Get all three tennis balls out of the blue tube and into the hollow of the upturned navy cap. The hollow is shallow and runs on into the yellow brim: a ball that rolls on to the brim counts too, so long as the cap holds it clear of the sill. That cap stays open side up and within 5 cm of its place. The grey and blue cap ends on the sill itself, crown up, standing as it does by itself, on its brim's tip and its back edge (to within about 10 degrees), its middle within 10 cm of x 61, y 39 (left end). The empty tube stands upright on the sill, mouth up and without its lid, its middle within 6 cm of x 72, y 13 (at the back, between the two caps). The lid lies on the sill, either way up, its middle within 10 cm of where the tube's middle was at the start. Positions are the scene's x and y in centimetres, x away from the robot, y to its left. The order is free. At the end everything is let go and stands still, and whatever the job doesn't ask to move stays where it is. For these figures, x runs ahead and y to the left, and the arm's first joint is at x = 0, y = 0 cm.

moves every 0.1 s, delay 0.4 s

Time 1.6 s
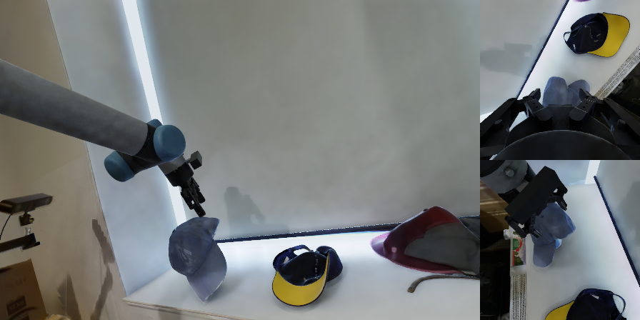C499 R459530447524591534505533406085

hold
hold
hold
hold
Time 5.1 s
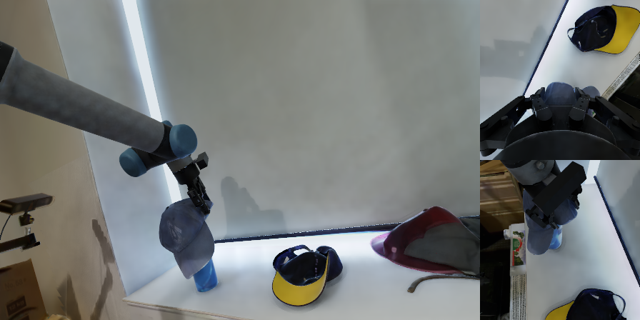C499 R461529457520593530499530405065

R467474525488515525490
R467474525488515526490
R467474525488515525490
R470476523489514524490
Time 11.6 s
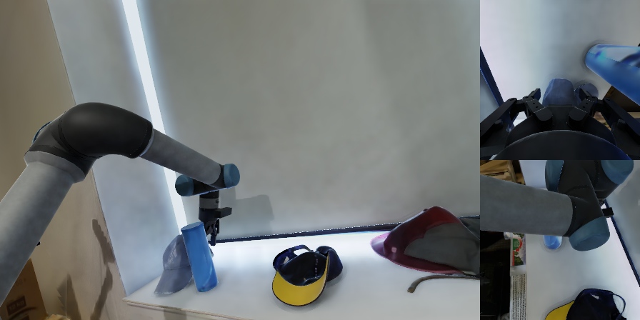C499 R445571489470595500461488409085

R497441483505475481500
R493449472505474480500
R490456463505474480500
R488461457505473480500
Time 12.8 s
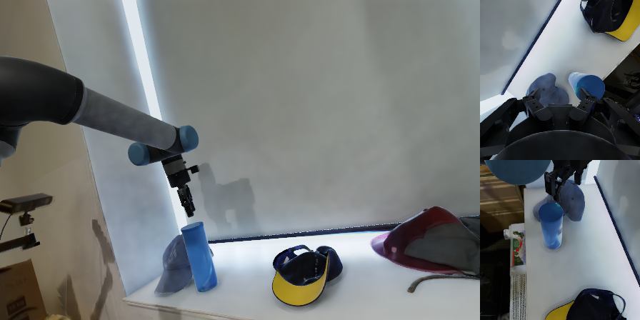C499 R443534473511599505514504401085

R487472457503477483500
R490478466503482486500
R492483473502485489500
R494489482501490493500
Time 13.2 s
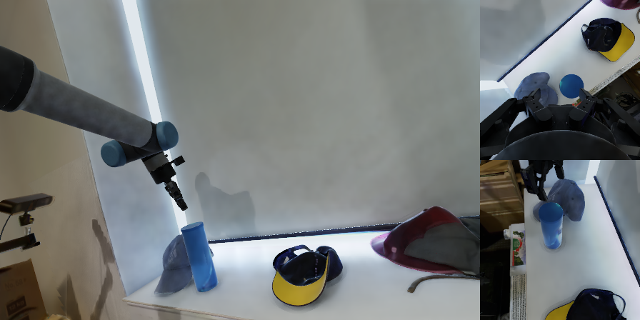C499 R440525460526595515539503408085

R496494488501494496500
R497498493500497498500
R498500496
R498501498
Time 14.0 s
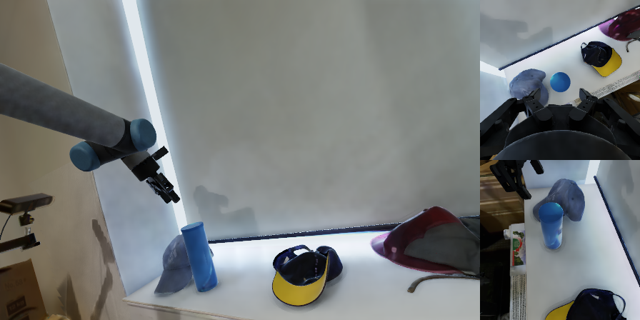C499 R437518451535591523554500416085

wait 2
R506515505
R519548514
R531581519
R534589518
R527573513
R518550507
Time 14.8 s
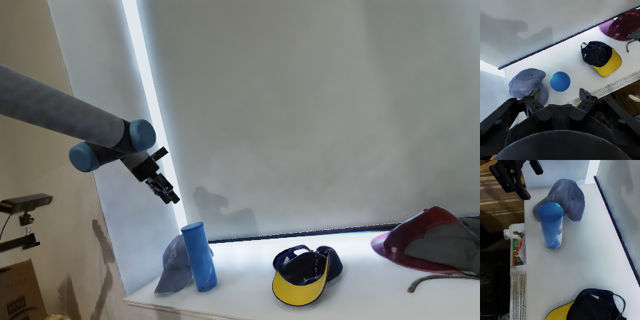C499 R437520451536591523554500416085

R510529503
R505515502
R503507501
hold
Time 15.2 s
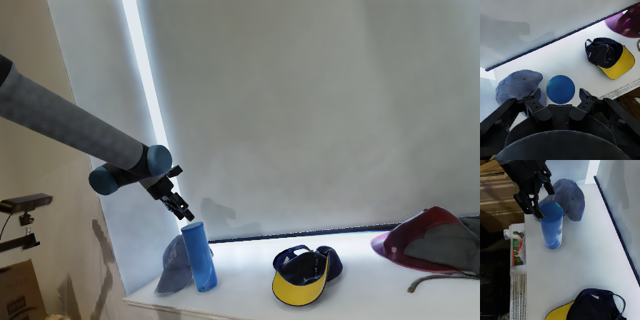C499 R444539456536591523555500416085

R499497500
R498495499
R498495499
R499494500
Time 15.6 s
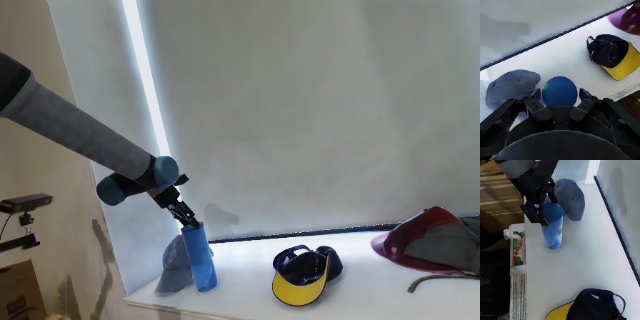C499 R446543456535591523554500416085

R499495501
R499495501
R499497501
hold
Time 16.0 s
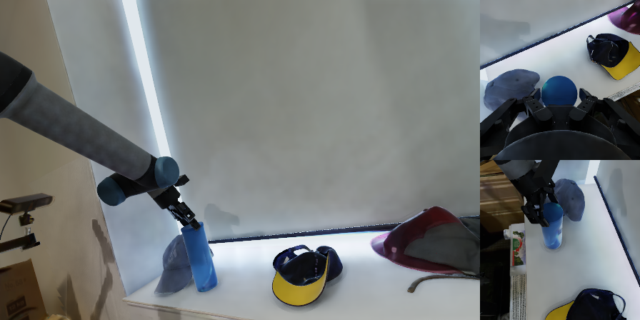C499 R446544456535591522554499416085

hold
hold
hold
R501501500501500500460
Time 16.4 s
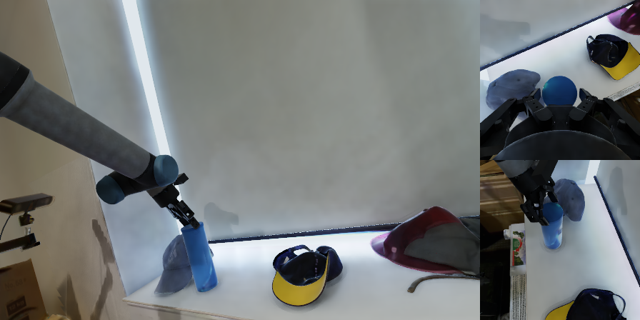C499 R446542456535591522554500416085

R501501500501500500460
R501501500500500500460
hold
R500502499500500500460
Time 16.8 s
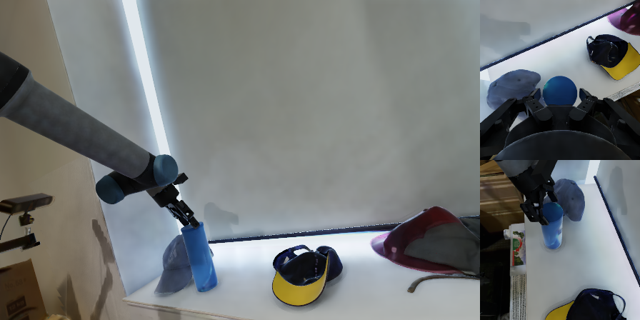C499 R446542456535591523554500416085

R500502499500500500460
R500505499500500500460
R500509499499499500460
R500509499502499502490
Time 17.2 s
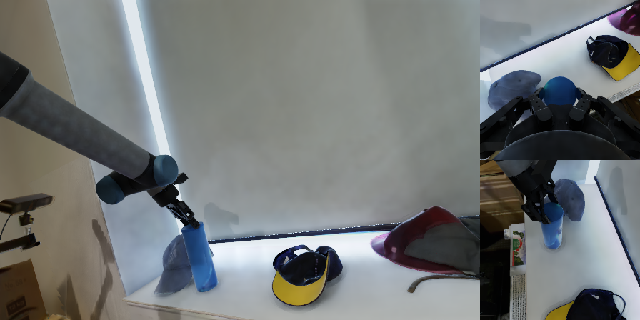C499 R446542456536591523554500416070

R500509499504499504490
R499508498507499506490
R498506498509500508490
R498505498511500510490
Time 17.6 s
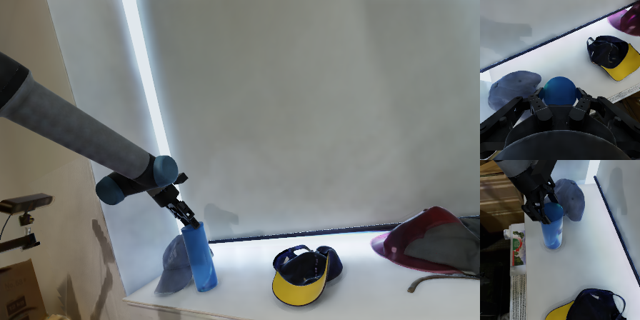C499 R446542457536590524555501416070

R498504497513500511490
R497501497515499512490
R497499497517499513490
R495494495513499510490
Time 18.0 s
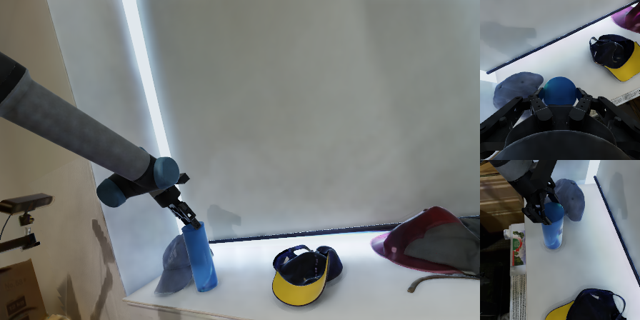C499 R446542457533590530555508417071

R493490494508500506490
R482479487503500499490
R473468481500501493490
R459459473498502486490
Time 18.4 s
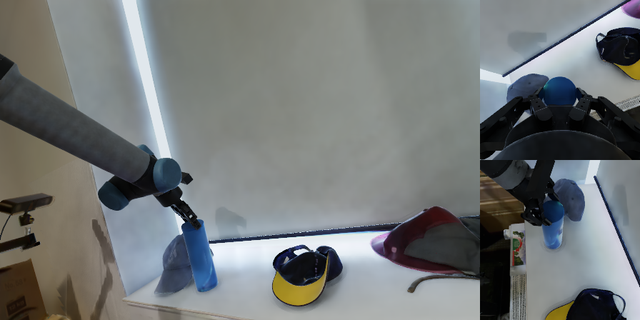C499 R446541457525587542554523419071

R449454466497502480490
R442451461496503477490
R437449458496503475490
R451461467497502480490
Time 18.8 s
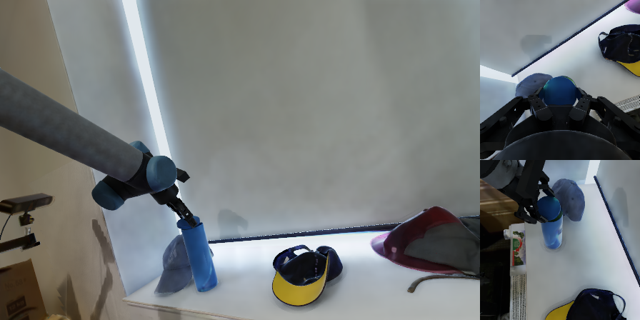C499 R443536454524585546553528420070

R452462467497502481490
R453463468497502481490
R458467471498502483490
R463471475498502485490
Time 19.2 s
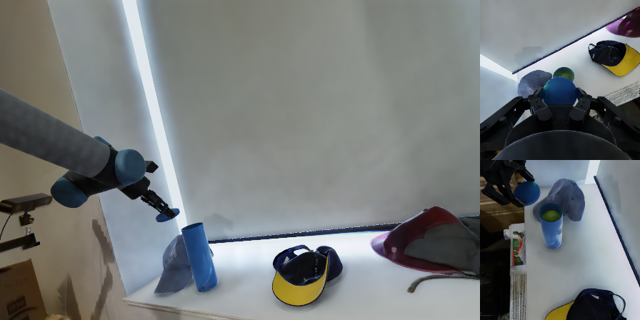C499 R428523445543580543556514418070

R474479482499501489490
R484487489499501493490
R491492494500500496490
R496495497
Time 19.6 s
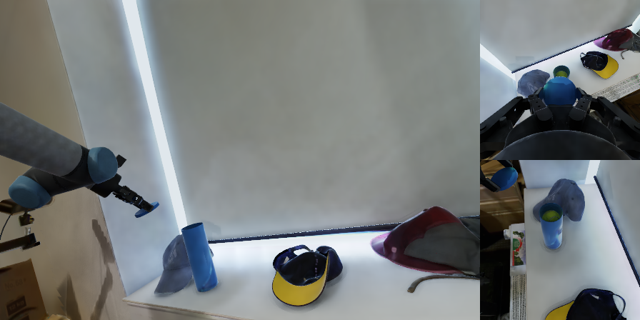C499 R419516439553574541556505417070

R498497499
R499498499
hold
hold
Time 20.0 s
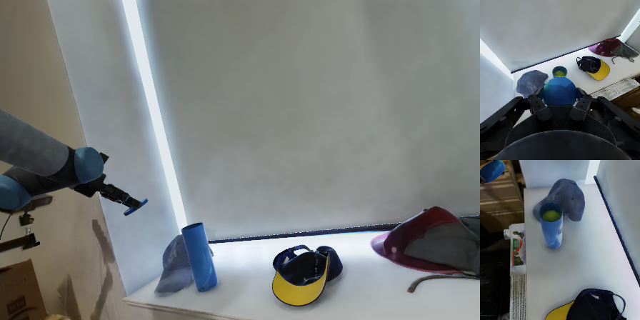C499 R414512435559571540555501417070

hold
hold
hold
R502510504499500501490
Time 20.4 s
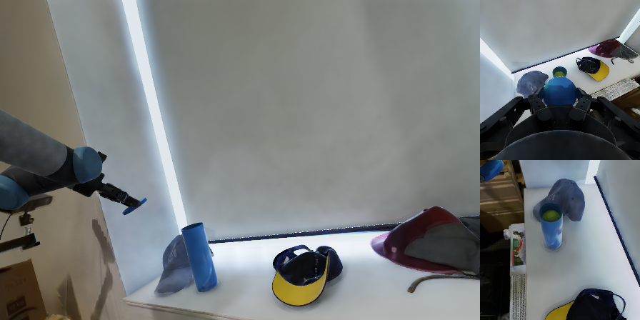C499 R414511435559570540556501417070

R507533514496500503490
R514568526493500507490
R522607535490500511490
R520595529492500509490
R524621528490500512490
R527640521490501514490
R522616515491501512490
R523629507491501514490
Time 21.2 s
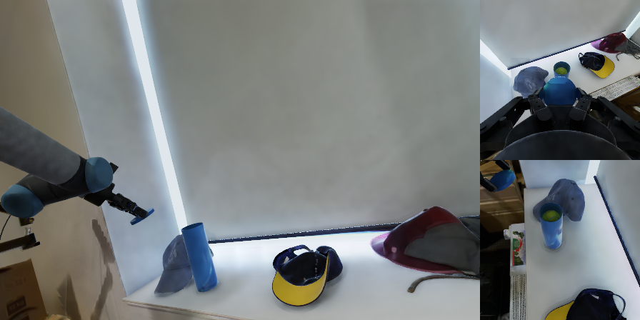C499 R416524440556574537556499417070

R521629498491501515490
R516601496494501512490
R514595491494501511490
R510573490496500509490
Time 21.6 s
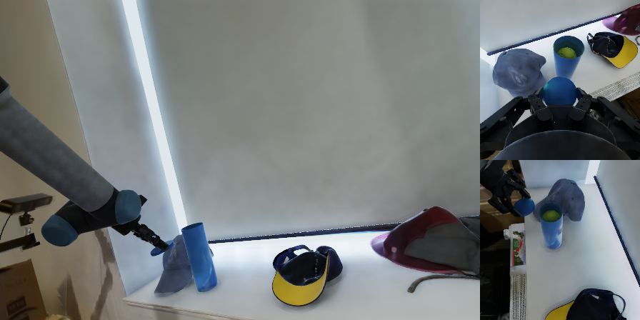C499 R423556447547583530555498417070

R507552492497500506490
R504534494498500504490
R502519496
R501511497
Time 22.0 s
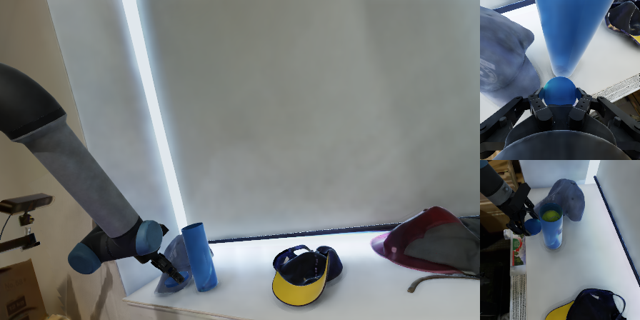C499 R427581446539589525555499416070

R501506498
R501504498
R501503498
R500502499
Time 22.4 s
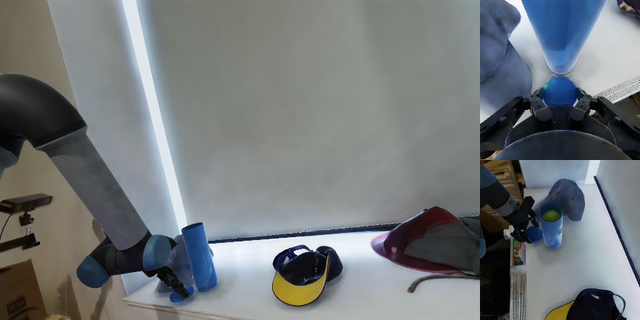C499 R427588445536590524555500416070

hold
hold
hold
hold
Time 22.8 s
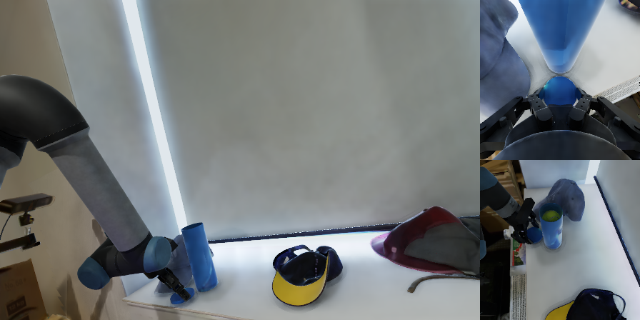C499 R428590444535591523555500416070

hold
R500499500500500500515
R500499500500501500515
R500499500500500500515
R500499500500500500515
R500493501501500499515
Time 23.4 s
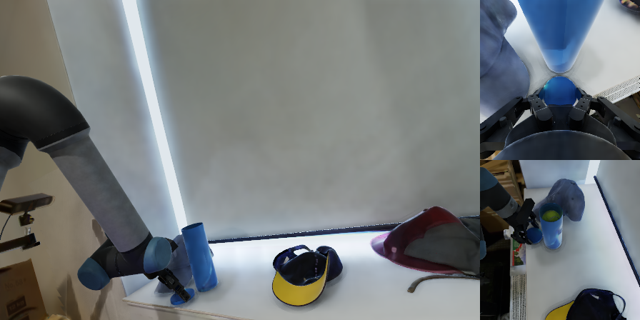C499 R428590444535591523555500416070

R500488501
R501478502503500495500
R502470502505500492500
R504464502509500486500
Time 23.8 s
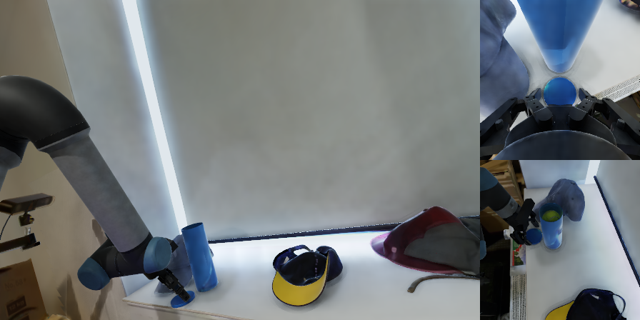C499 R428590444535591523555500416084

R505461503512500482500
R506460503514500479500
R507459503515500477500
R507459503516500476500
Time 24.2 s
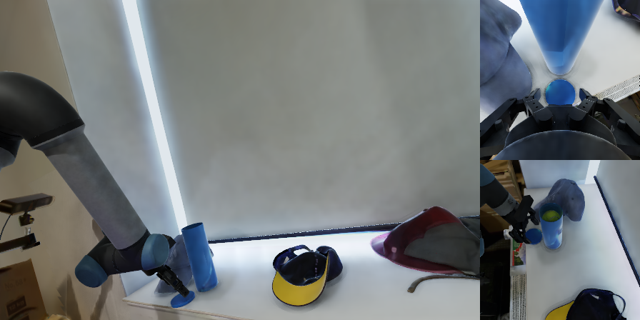C499 R428584445539588525555500416085

R507460502516500475500
R506463502515500476500
R505465501515500477500
R504472501512500481500
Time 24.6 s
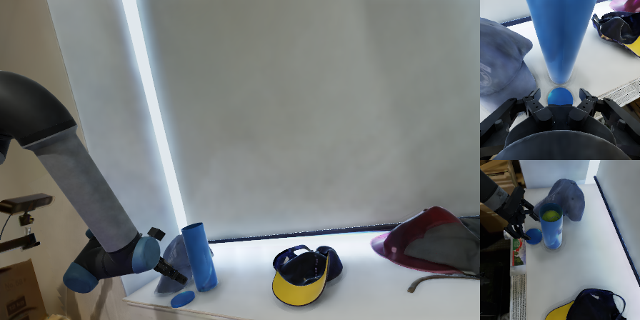C499 R429576446552578534555500416085

R503478500510500485500
R502486500506500490500
R501492500504500494500
R501496500502500496500
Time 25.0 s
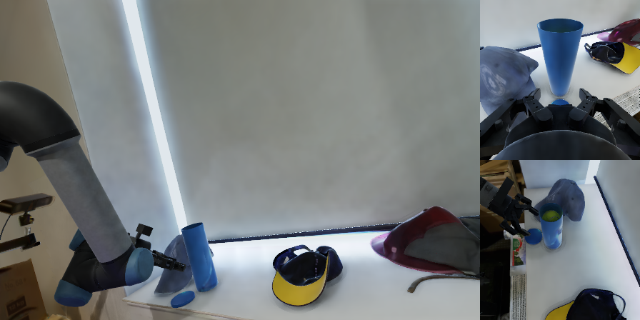C499 R431566447566561544555500416085

hold
hold
hold
hold
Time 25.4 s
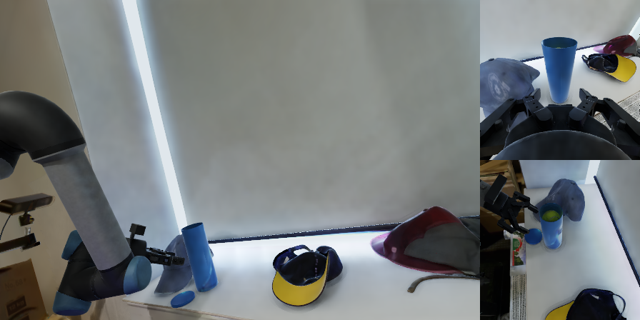C499 R432562447572551547555500416085

hold
hold
hold
hold
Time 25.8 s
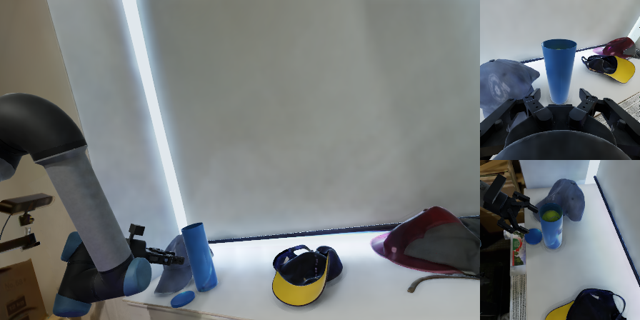C499 R432562446573550548555500416085

R515500511
R544498531
R560497540
R554497534
R540498524
R524499513
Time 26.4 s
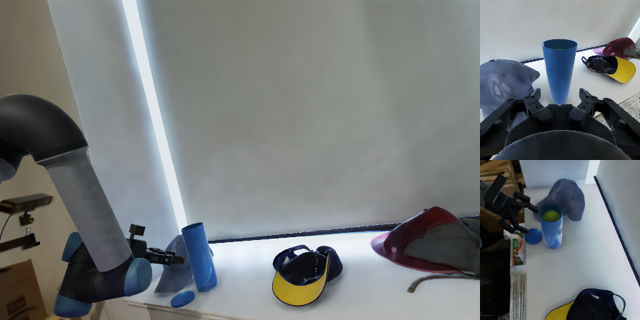C499 R433562448573550548555500416085

R512500506
R506500503
R503501501
hold
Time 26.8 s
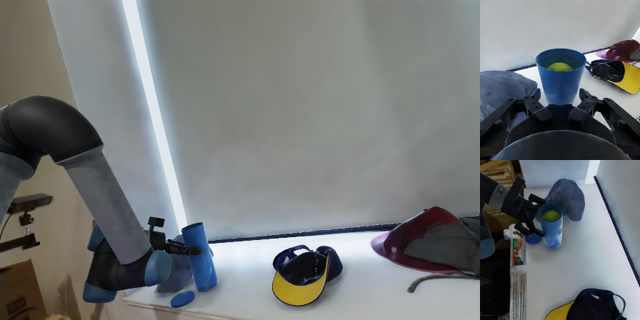C499 R445561456573549548555500416085

hold
hold
hold
hold
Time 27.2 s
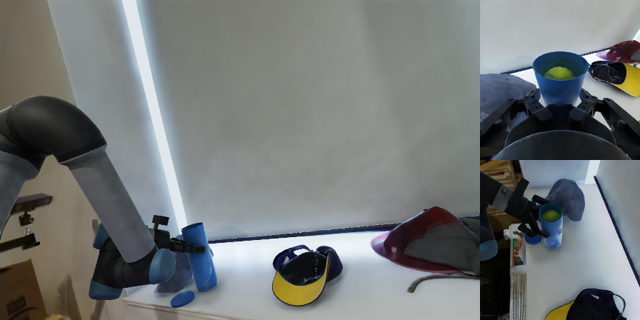C499 R447561457573550548555500416085

R499500499500500501460
R499500499500500501460
R499500499500500500460
hold
R501492499500500500460
R501487499499500500460
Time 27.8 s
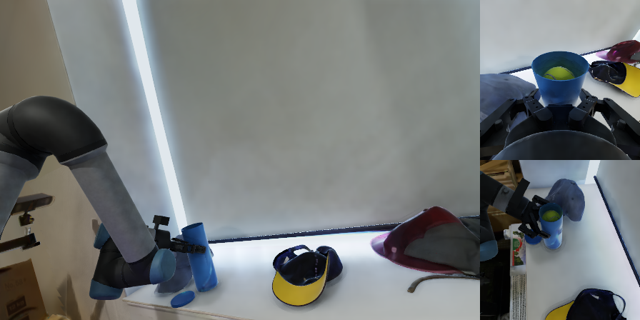C499 R447561457572550548555500416085

R507476494497498503460
R512467489495497505460
R522459480491495509490
R530453471488493513490
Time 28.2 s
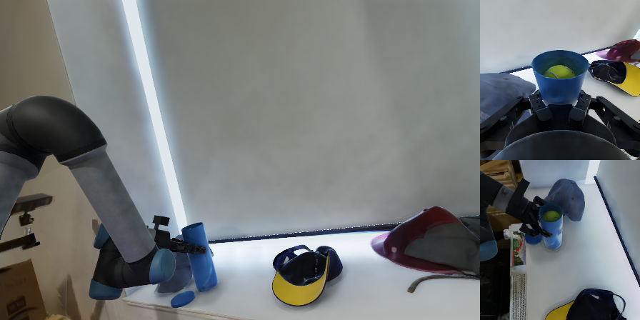C499 R447561457572550547555500416068

R539451463484491516490
R544451457482490519490
R547451452480489521490
R549452450479489522490
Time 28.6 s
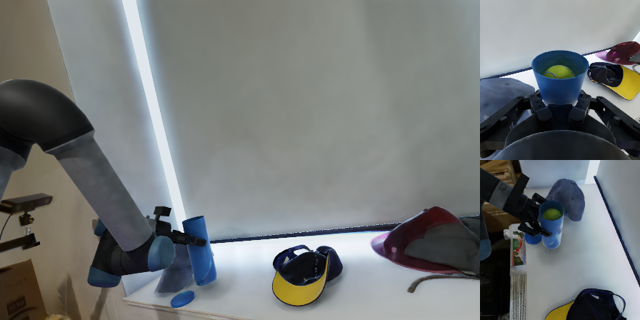C499 R450554455569555547557499418068

R549451449479488522490
R550450449479488523490
R550449448480488523490
R550448448480488523490
